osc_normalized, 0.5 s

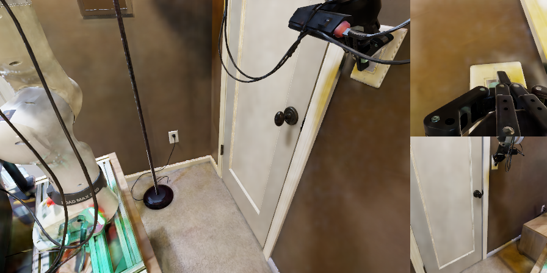R 639 -272 1136, 53 -17 -83, 30 95 0, 0. Camera 98 -499 1285, 40 70 -59, 86 -51 -1

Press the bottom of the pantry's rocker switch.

[-0.285, 0.054, 0.130, 0.002, 0.009, 0.004, 0.02]
